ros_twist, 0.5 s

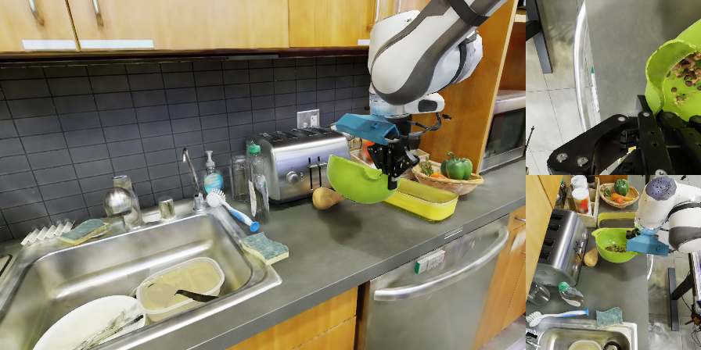R 387 54 151, 3 -16 -99, 99 -11 4, 5. Camera -4 573 403, 85 -41 -34, -45 -89 -6

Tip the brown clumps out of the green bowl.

twist: {linear: {x: -0.019, y: -0.112, z: 0.010}, angular: {x: 0.66, y: -0.14, z: 0.11}}
gripper: {position: 0.000}
